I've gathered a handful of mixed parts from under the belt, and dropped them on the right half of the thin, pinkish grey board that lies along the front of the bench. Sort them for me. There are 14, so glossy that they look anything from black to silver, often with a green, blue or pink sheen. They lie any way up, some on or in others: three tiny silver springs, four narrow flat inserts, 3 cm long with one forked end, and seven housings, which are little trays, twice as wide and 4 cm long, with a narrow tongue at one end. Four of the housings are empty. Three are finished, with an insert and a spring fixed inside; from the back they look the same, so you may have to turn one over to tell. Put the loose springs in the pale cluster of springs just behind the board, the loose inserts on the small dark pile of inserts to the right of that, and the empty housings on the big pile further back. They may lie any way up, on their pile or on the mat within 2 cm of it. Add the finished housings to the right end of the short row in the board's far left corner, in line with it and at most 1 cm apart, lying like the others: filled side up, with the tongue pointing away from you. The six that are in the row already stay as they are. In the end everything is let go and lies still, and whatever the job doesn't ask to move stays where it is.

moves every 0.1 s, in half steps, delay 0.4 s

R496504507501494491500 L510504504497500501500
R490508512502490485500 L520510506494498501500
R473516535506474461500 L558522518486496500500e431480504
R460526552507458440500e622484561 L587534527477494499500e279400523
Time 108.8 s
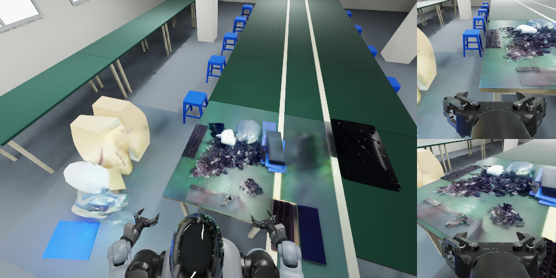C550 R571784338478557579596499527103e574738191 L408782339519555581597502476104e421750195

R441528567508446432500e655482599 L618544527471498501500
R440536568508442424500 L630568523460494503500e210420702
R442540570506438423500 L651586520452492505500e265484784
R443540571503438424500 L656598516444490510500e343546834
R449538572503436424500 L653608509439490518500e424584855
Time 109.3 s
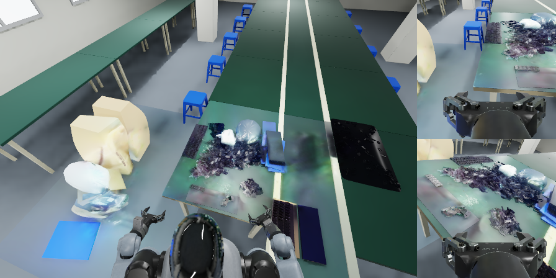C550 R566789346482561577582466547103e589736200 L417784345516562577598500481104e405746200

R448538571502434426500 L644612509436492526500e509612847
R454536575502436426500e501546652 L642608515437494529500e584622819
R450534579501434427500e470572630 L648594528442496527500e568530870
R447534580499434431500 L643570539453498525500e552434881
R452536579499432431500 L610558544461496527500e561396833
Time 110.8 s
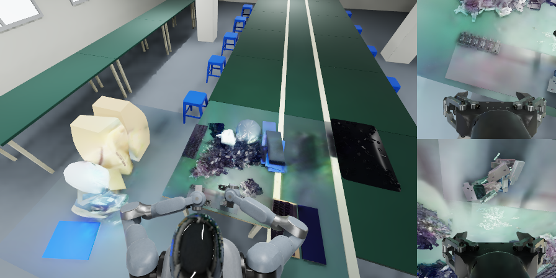C550 R530816396499582557400498501103e603746298 L481815362499596528600501500104e393742318

L495498504
hold
hold
hold
hold
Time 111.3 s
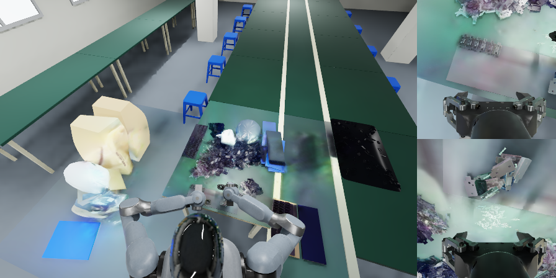C550 R530817397499583556400500499103e601747301 L481815362499596528600501500104e392738321

hold
hold
hold
hold
R500488500500500500460 L497492501499508494500
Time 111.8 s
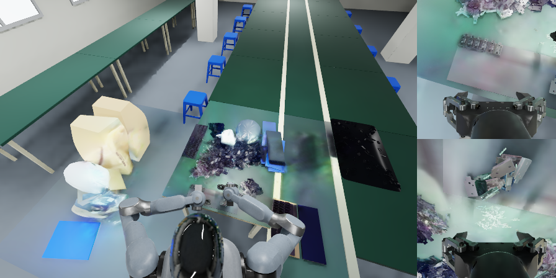C550 R530817397499583556400500499103e601747301 L481815362499596528600501500104e391737321

R500476500500500500460 L491486504496516491500
R501470498497506505460 L466464512499542476500e401428451
R502472494492514509460 L455444514501566461500e367400415
R508482477478536519461 L426430519510572454500
R507490459466554531474e485506512 L435426513517578447500
R512496451459570531489e480504520 L423420510530588438500e417382395
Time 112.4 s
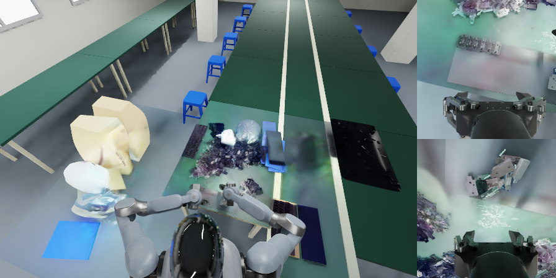C550 R530815396499583556400500499068e601746301 L480813362509596526599494488104e386733318

R519496448455578526500 L400410505540600430500e431410397
R511496450454578520500 L381400493555608421500e445440401
R515498450455578514500e522406566 L359392476571618415500e463472427
R524496470469556504500e522412554 L339400455585616419500e477500450
R523496486481536497500 L326414434593610424500e495526478
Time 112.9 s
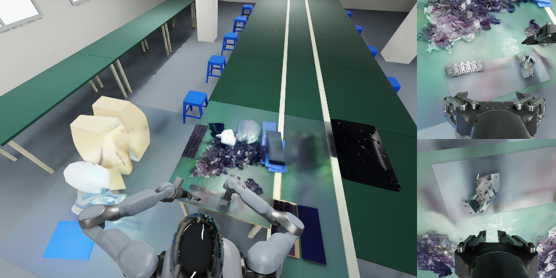C550 R532812383500597526415486551024e599744305 L473797371556579524573467441104e363712301

R508504491489518498500 L330452420586590443500e504538493
R501508498497506501500 L348482430575566460500e512544508
R498508499e509468513 L393510456548538481500e511536509
R499506497e510458518 L447518495518508495500
R508498505 L490500508
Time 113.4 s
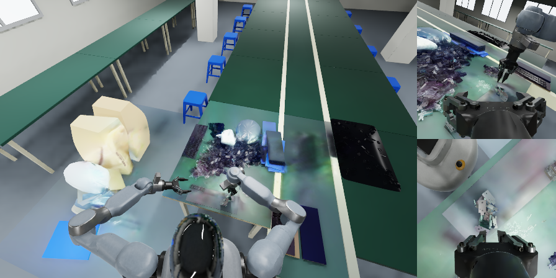C550 R534812375499600501447499585024e601732314 L459774375596526512518479404104e360710295

hold
hold
hold
R490504494500500500492
R481508488498500499492
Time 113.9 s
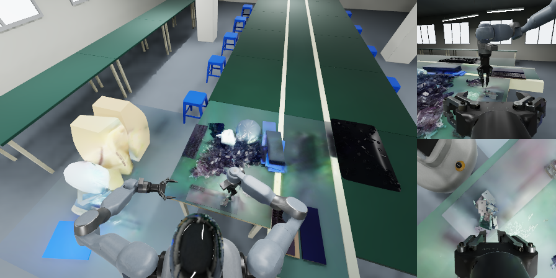C550 R534813375498600501447499585024e602728317 L445775369599516501501500400104e361715295

R480510487498500499494e495480516
R488510490e501470517
R498510499
R500518500
R501520498
R499518497e501480510
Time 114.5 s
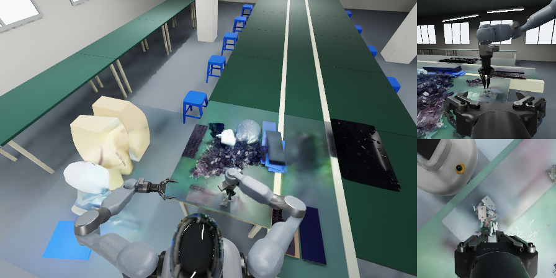C550 R531815373499600500448500585016e601727318 L445775369599516501501500400104e361715295

R498510499e501472513
R505502503
R502502501
hold
hold
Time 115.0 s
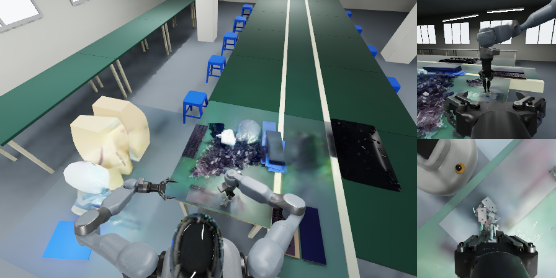C550 R531819372499600500448500585016e601724319 L445775369599516501501500400104e361715295

hold
R500502500500500500494
R500500500500500500494
R500500500500500500492
R500500500500500500494
R500500500500500500495
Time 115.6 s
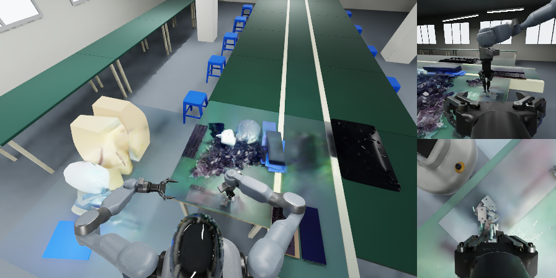C550 R531819373499600500448499585015e601722320 L445775369599516501501500400104e361715295

hold
hold
hold
R500500500500500500504
hold
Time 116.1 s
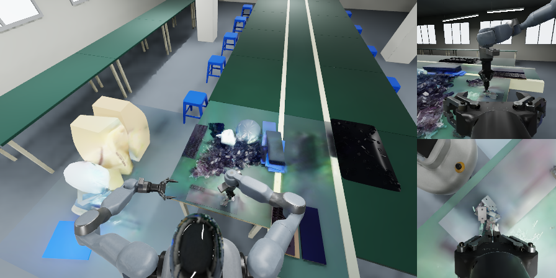C550 R531819372499600500448500585003e601722320 L445775369599516501501500400104e361715295

R500488500
R502476501
R520472510503490495500
R538474519508484488500e509454508
R574486533509470478500e510444511
R601494545511458467500
R618498549510456461500
R618498546507456462500
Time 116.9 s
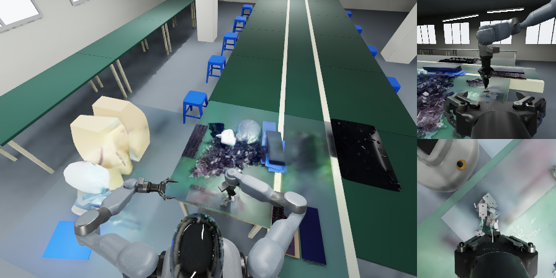C550 R534815374502600501444500583003e602719321 L445775369599516501501500400104e361715295

R599498539504466467500
R576500529503476473500e496470510
R540506516500486486500e492476512
R518512509500494493500
R504510505
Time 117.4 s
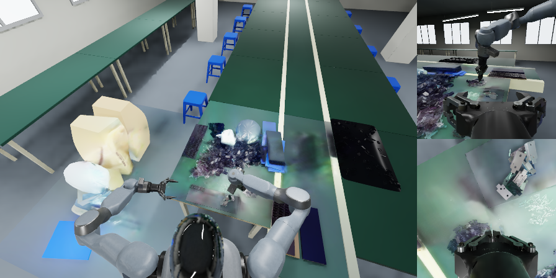C550 R562814386530594517419516556003e603709322 L445775369599516501501500400104e361715295

R500508500
Re497486505
Re497486505
hold
hold
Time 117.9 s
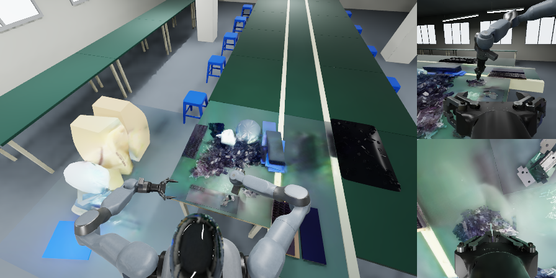C550 R567815389535592519417522551003e602706324 L445775369599516501501500400104e361715295

hold
hold
hold
R500500500500500500534
R500500500500500500534
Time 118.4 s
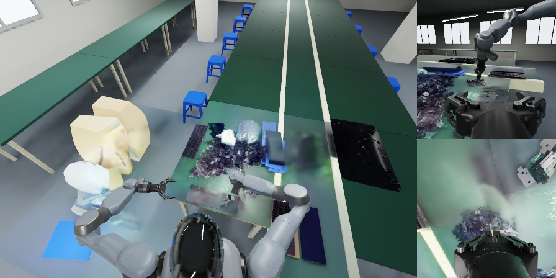C550 R567816389535592519417522551003e602705325 L445775369599516501501500400104e361715295

R500500500500500500526
R500500500500500500508
hold
hold
hold
hold
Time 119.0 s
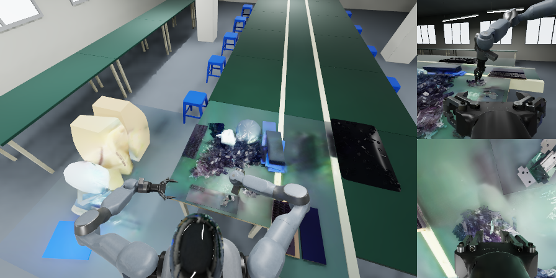C550 R568816388535592519417522551036e602705325 L445775369599516501501500400104e361715295

R500490500
R498480499
R484482492494490506500
R468490487487480513500
R432494473477460525500e508474495
R400496463469442535500e507478497
R392496457471434538500
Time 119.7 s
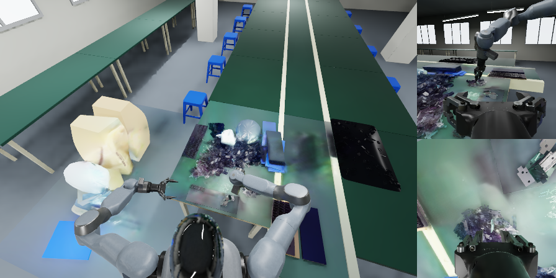C550 R567814388535592518416522550037e602704324 L445775369599516501501500400104e361715295

R390498456475434543500
R423498468484452533500
R452500479491468522500
R478504491497484512500
R497508498
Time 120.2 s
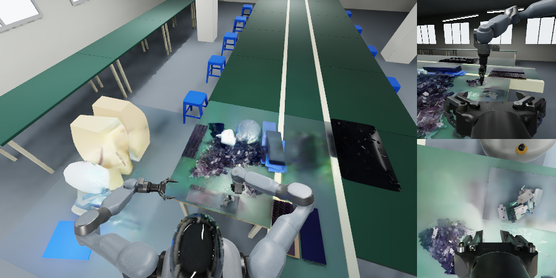C550 R544813379502600504400501502037e604700323 L445775369599516501501500400104e361715295

R501506498e492480509
R500504500e489470514
hold
hold
hold
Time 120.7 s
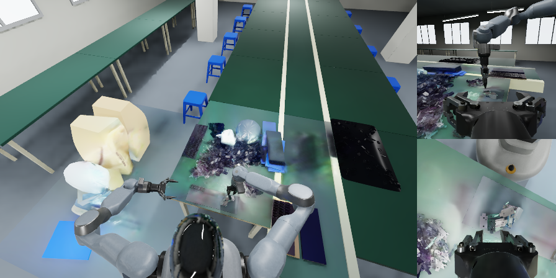C550 R535815375487599497402486483037e604701323 L445775369599516501501500400104e361715295

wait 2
R500506493499500497494
R500514486499498497494
R498518480499496497493
R498518480e492482509
R499516487e487476513
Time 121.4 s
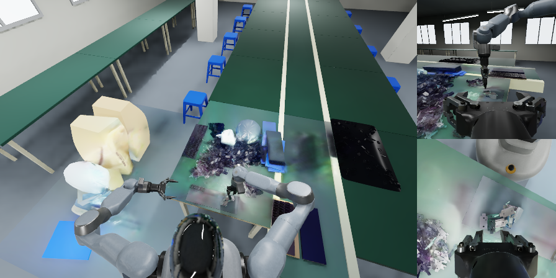C550 R535815375487599497402487482036e603697324 L445775369599516501501500400104e361715295

R500512496
R501512498
R500512500
R501510498e485482512
R501506498e484472514
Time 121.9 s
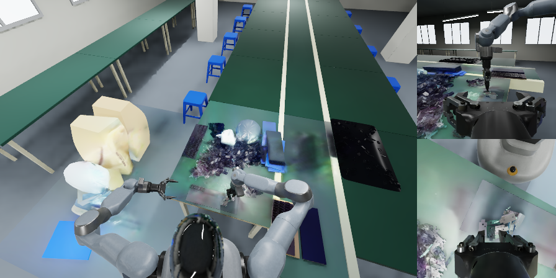C550 R535818372489599497402488481029e601695326 L445775369599516501501500400104e361715295

hold
hold
hold
hold
R501502498500498500494
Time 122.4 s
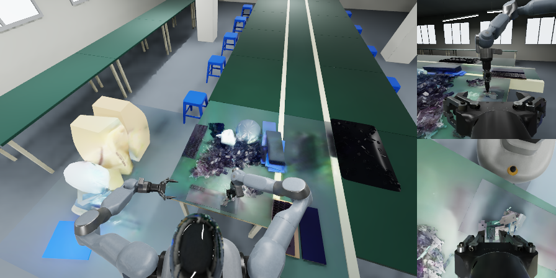C550 R534820372489599497403488481029e599693328 L445775369599516501501500400104e361715295

R500500500500498500494
R500500500500500500488
R498500499500500500488
R498500499500500500489
R498500499500500500490
R500500500500500500494
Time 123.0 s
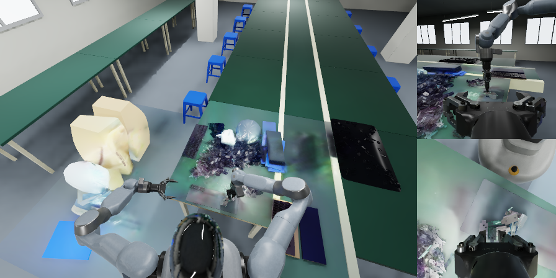C550 R535820372489599497403489481021e599693328 L445775369599516501501500400104e361715295

R500500500500500500494
R500500500500500500494
R500500500500500500504
R500488500
R500476500
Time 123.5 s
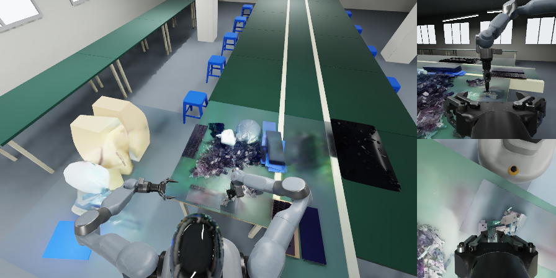C550 R535820372489599497403489481018e599692328 L445775369599516501501500400104e361715295

R494472517512500500500
R488474530522500500500e503472495
R473486554539500501500e505488496
R464496575557502500500
R460506562556502502500
R461508554550500503500
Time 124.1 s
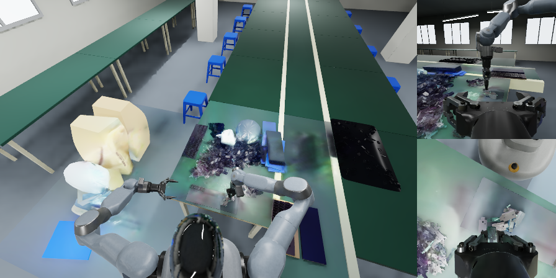C550 R534816375489599505402490481018e600691327 L445775369599516501501500400104e361715295

R473508539537500502500
R481508526524502499500
R489502517514502500500e496526502
R494504506507500500500e502518497
R500500504
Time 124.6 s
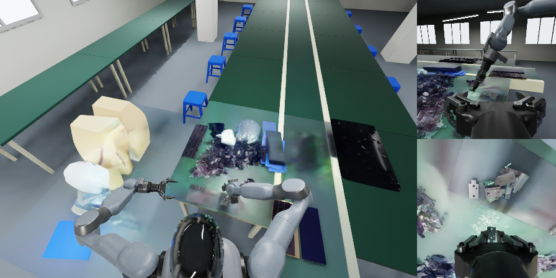C550 R526816394489586549402499480018e599695328 L445775369599516501501500400104e361715295

R498498503
hold
hold
hold
hold
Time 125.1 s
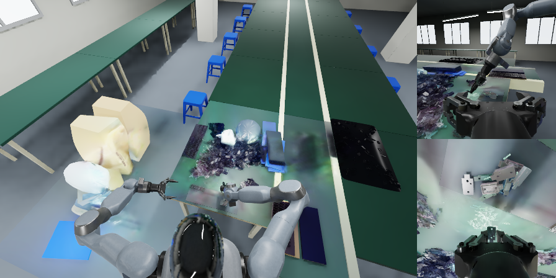C550 R524817396490583555402501480018e597699329 L445775369599516501501500400104e361715295

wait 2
R500498512497500501500
R499498521493500500500
R491494558485500498500
R485492590478500498500
R483484624476500497500
R491486629473502494500
R495486606482504495504e420512539
R504488579489504498500e442512525
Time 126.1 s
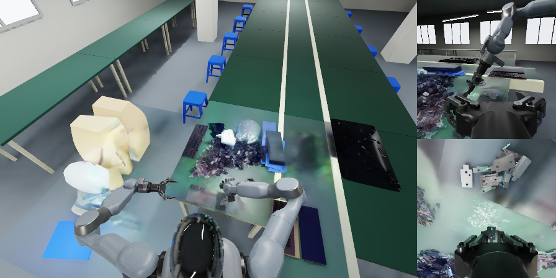C550 R522817402490588547402500479018e593698332 L445775369599516501501500400104e361715295

R500500500500500500504
R500500500500500500504
R496508491493498500500
R501500510497500501504
R503500499500500500504
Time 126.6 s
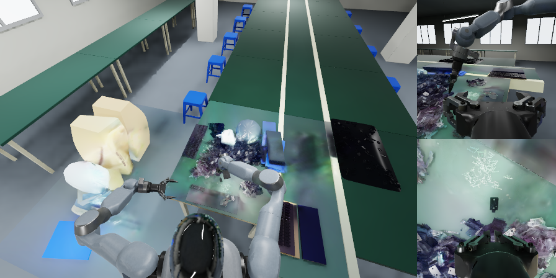C550 R519814424492594532402499479008e576698341 L445775369599516501501500400104e361715295

hold
R501502498500500500504
hold
hold
hold
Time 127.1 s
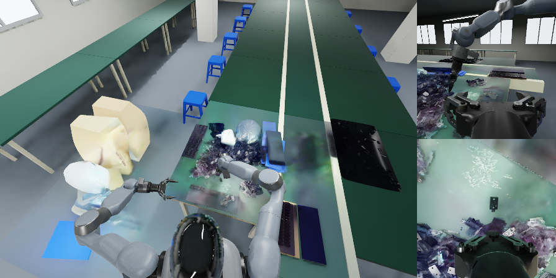C550 R518815423492595531402498479000e576698341 L445775369599516501501500400104e361715295

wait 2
R500502496498492496540
R500502493497482493540
R496498488494454484540
R496496481491430477526
R495496478488414474514e433442519
R499498476486406474506e416434520
R502496475486400474500
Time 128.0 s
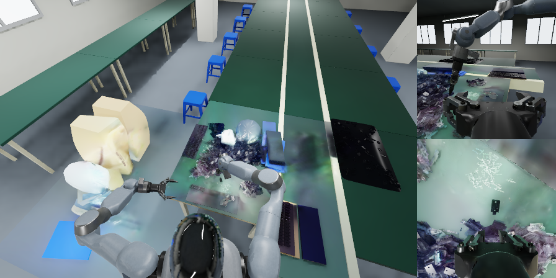C550 R518815421492596526408503461041e572695342 L445775369599516501501500400104e361715295

R506494475483396478500
R503496476485404483500
R502494482486412489500
R500500488490440494500
R499504497495466497500e503522502
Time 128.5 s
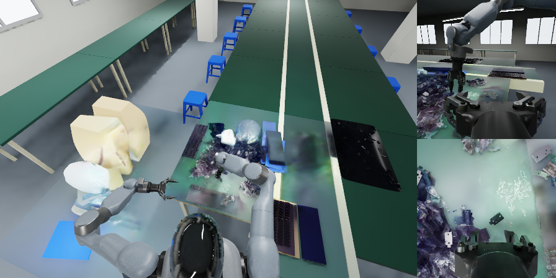C550 R516816413497600508472506404054e558686346 L445775369599516501501500400104e361715295

R500514500497486498500e519534503
R491524499
R492518502
R496508502
R495500504e514510500
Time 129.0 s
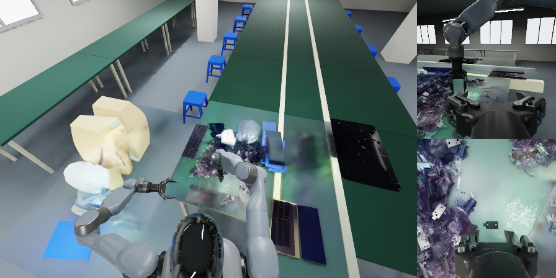C550 R517816410502600499519499402054e549685347 L445775369599516501501500400104e361715295

R494500501e514508500
R494500498
R496500500
R494500501
hold
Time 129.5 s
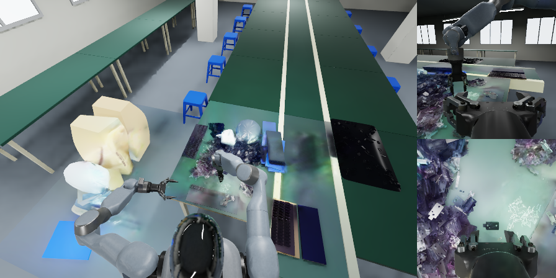C550 R516819410502600499519498402054e551690347 L445775369599516501501500400104e361715295

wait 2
R506502502502500501495
R515506502502498501495
R519506500
R516508501
R510514499e520524498
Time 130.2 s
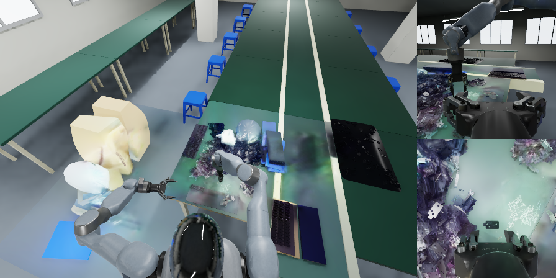C550 R516819411501600499519499402054e552691347 L445775369599516501501500400104e361715295

R507518500e520530498
R499516497
R500512500
R502506501
R501506498
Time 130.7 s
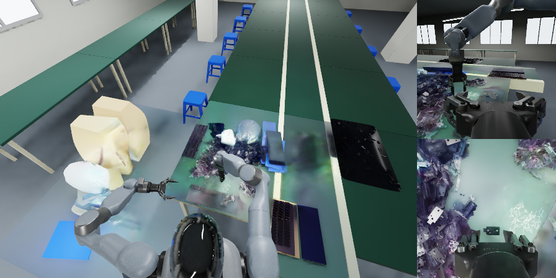C550 R519822411501600500520499402050e555693347 L445775369599516501501500400104e361715295

R501504498e511514498
R501504498e510514499
R500506496
R500506496
R500504496
